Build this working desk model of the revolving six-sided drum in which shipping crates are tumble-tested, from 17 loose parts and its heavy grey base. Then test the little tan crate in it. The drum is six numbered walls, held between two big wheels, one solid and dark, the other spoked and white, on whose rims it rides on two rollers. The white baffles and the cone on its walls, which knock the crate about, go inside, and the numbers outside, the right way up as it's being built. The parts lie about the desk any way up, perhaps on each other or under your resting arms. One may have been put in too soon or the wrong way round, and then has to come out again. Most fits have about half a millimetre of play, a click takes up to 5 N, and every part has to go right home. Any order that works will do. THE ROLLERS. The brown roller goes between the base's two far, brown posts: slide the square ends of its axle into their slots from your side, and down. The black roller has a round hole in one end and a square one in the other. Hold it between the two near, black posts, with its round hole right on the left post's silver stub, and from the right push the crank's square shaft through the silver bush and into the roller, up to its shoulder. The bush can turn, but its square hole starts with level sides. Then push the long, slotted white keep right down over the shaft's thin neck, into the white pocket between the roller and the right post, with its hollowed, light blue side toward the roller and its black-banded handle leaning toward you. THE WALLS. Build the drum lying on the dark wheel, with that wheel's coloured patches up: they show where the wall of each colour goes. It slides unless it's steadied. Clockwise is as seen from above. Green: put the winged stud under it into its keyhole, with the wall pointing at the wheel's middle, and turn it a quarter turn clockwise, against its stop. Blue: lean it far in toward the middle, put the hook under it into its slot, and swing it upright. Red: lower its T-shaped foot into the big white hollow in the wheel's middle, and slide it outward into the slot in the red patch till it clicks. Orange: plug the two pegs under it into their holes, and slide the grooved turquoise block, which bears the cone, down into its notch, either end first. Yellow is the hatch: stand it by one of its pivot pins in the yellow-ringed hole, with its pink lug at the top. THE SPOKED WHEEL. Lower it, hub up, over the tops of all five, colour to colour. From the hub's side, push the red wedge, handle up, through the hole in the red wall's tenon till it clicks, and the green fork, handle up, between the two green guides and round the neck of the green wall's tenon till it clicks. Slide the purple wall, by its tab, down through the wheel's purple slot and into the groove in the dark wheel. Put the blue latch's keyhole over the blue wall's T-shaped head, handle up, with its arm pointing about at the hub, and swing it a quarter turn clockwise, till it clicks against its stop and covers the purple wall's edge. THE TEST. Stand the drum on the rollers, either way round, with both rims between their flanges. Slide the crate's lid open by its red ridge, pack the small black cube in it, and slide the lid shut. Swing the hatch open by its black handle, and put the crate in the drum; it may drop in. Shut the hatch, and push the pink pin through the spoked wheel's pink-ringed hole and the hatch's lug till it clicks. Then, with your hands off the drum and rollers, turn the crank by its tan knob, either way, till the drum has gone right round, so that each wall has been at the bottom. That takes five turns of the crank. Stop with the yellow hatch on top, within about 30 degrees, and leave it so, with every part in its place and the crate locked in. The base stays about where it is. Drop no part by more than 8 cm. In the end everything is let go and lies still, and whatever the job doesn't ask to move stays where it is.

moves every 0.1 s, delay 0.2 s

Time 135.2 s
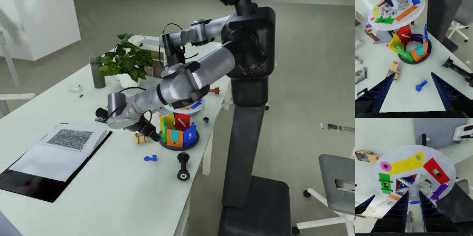C533 R504663535513597479583501556028e527598609 L474677494544569558567518428102e500594443

R492516480500504500490
R496510493
R500504496
hold
hold
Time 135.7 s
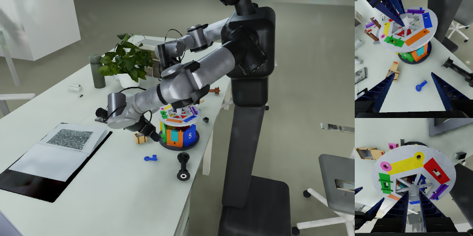C533 R500669525512597478587501550028e524601598 L474677494544569558567518428102e500594443

R500503499
R501505500
R501505500
R500504500
R500504500
R500505500
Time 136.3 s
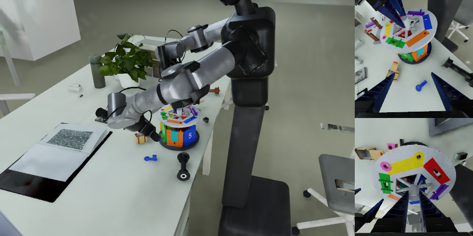C533 R500671525512597478587501550028e525601598 L474677494544569558567518428102e500594443

R500504500e498495500
R500503499e497493501
R499502501
R499503501
R499503501
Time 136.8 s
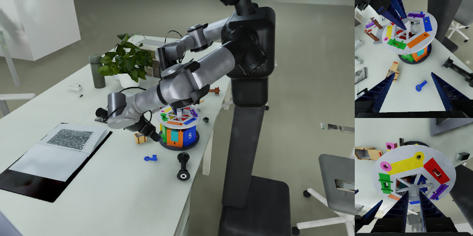C533 R500673524512597478586501550028e524601598 L474677494544569558567518428102e500594443

R500504501
R500503500
R500503500
R500503500
R501504500e498495500
